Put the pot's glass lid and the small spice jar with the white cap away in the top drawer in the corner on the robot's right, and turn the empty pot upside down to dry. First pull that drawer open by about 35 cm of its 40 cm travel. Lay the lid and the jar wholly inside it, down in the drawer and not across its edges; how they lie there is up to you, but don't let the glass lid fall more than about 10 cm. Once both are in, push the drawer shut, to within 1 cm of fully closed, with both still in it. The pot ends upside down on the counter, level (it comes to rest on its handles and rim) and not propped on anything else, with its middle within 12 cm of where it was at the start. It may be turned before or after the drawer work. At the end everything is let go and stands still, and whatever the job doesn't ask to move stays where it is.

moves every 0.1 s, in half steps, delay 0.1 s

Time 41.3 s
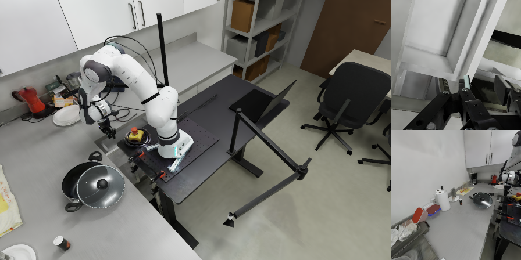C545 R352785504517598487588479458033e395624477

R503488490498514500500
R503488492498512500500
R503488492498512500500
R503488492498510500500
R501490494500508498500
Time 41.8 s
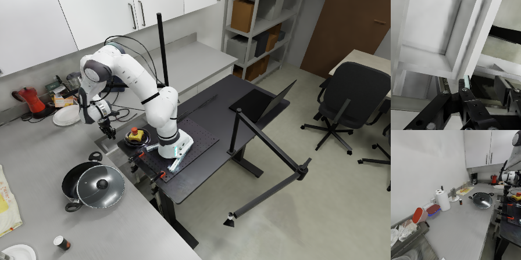C545 R353784503516598485587479455033e396624477

R502492496
R500496498
hold
hold
hold
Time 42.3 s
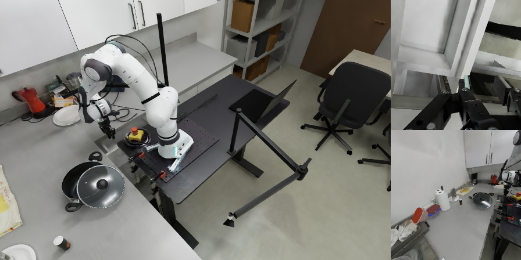C545 R353783502516597484585478452033e397623477

hold
R493522515508512505467
R487542529515524511467
R482566544524534516469
R482584550526538518479
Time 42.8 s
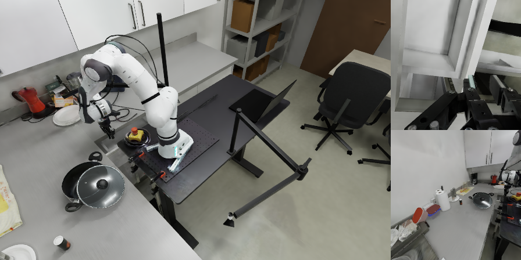C545 R352783503514598485583480448022e396623477

R486598541523532514487
R489604535519524510500
R491608529511516507500
R488610525507508505500
R488608523505504506500
